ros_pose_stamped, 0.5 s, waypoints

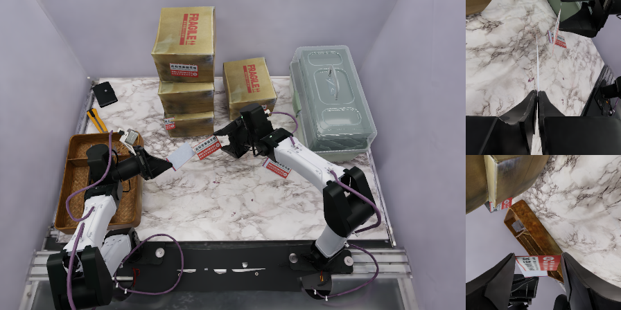R 344 30 163, 48 56 -68, -51 -45 -73, 52. L 251 201 162, 60 -78 -19, -50 -55 67, 0. Camera -133 -19 982, 46 1 -89, 4 -100 1
right_pose: {position: {x: 0.3441, y: 0.0299, z: 0.1627}, orientation: {x: -0.843, y: 0.359, z: -0.120, w: 0.382}}
right_gripper: {position: 0.0518}
left_pose: {position: {x: 0.2506, y: 0.2006, z: 0.1621}, orientation: {x: 0.768, y: -0.065, z: 0.429, w: 0.472}}
left_gripper: {position: 0.0003}

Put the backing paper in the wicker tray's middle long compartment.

right_pose: {position: {x: 0.3778, y: 0.0549, z: 0.2038}, orientation: {x: -0.720, y: 0.432, z: -0.290, w: 0.459}}
right_gripper: {position: 0.0456}
left_pose: {position: {x: 0.2091, y: 0.2724, z: 0.1758}, orientation: {x: 0.840, y: 0.009, z: 0.414, w: 0.352}}
left_gripper: {position: 0.0000}
